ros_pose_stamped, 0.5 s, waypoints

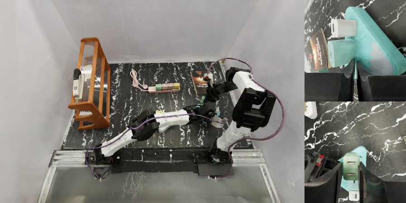R 318 -296 119, 12 69 -71, 88 -41 -25, 26. L 267 -312 54, 36 -71 -61, -69 24 -69, 0. Camera -121 9 845, 51 2 -86, 0 -100 -3
right_pose: {position: {x: 0.3181, y: -0.2958, z: 0.1187}, orientation: {x: -0.804, y: -0.459, z: -0.240, w: 0.292}}
right_gripper: {position: 0.0262}
left_pose: {position: {x: 0.2668, y: -0.3123, z: 0.0536}, orientation: {x: 0.431, y: -0.786, z: 0.443, w: 0.012}}
left_gripper: {position: 0.0000}

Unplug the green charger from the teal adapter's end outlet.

right_pose: {position: {x: 0.3221, y: -0.2959, z: 0.1327}, orientation: {x: -0.801, y: -0.456, z: -0.261, w: 0.287}}
right_gripper: {position: 0.0000}
left_pose: {position: {x: 0.2648, y: -0.3083, z: 0.0536}, orientation: {x: 0.432, y: -0.787, z: 0.441, w: 0.011}}
left_gripper: {position: 0.0005}
